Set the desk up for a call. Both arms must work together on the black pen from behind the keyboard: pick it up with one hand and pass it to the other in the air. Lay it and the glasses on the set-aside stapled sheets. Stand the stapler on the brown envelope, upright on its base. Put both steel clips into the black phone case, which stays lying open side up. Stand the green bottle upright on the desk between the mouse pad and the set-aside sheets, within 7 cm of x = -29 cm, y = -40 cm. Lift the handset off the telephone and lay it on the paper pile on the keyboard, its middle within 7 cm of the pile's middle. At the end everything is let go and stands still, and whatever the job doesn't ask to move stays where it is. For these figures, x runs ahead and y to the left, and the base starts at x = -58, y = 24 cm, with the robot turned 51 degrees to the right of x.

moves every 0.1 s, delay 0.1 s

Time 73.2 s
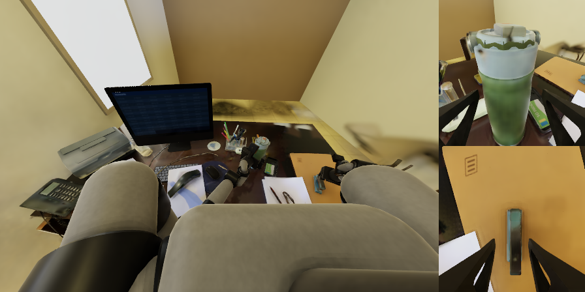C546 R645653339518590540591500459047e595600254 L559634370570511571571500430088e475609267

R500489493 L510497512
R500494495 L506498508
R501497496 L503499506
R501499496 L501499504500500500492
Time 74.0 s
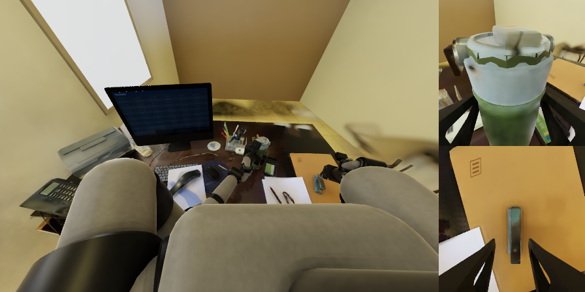C546 R645649338518590540591500459047e596599252 L562634375570510571571500430080e480607272

hold
L500499501500500500470
L500499501500500500470
L500499500500500500475
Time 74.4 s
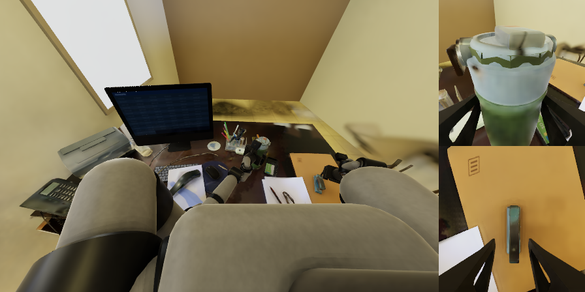C546 R645649337518590539591500459047e596599252 L562634375570510571571500430075e480607272

L500499500500500500476
L500499500500500500476
L500490500
L500481500
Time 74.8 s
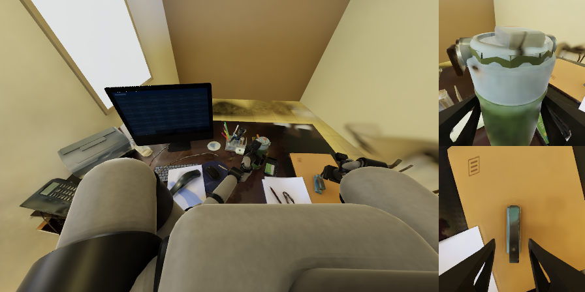C546 R645649337518590539591500459047e596599252 L562634375570511571571500430074e480607272

L500474501
L501472501
L502475503503499498490
L501482503503499498490
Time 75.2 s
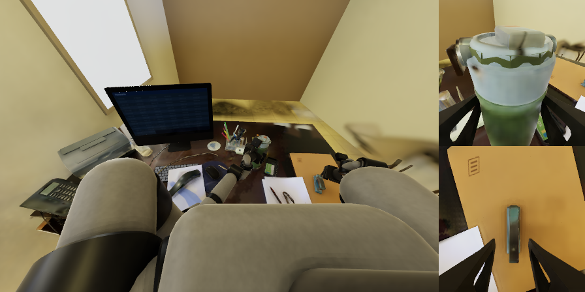C546 R645649337518590539591500459047e596599252 L562630375570513570571500429074e478608271

L501488502
L501488502
L501488502
L501488502
L502488502
L502491502
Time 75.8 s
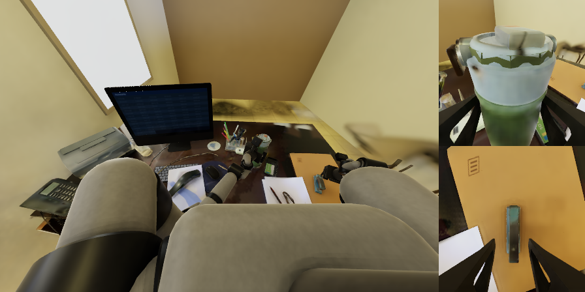C546 R645649337518590539591500459047e596599252 L562629375570512571571500430074e478608271

L501494501
L501495501
L501495501
L501497501
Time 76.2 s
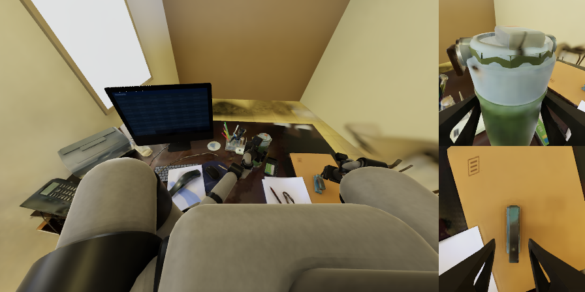C546 R645649337518590539591500459047e596599252 L562627375570511571571500430074e478608271

L500498500
hold
hold
hold
